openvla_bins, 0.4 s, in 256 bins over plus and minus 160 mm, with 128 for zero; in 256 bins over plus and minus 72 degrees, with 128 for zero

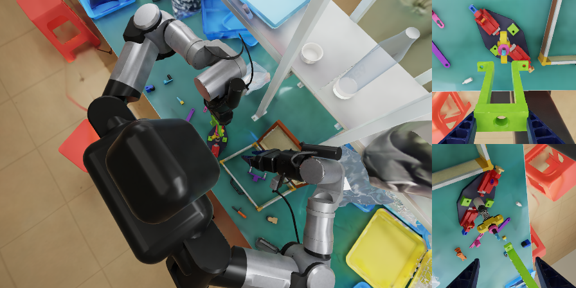R 125 43 773, -56 -5 83, -81 26 -53, 54. L 4 -95 763, 0 23 97, 59 78 -18, 46. Camera 1044, 0 -23 -97

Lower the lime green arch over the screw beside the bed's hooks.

128 128 128 128 128 128 133 128 141 183 128 128 128 0
